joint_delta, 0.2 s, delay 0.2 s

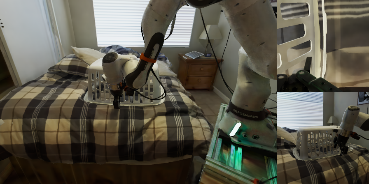R joints 22 36 -7 -114 -42 151 23, 605 104 103, 21 -37 -91, -46 78 -42, 83. Camera 94 671 566, 49 -74 -46, -83 -56 2

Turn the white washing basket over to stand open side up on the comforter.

R492522491507495521503500
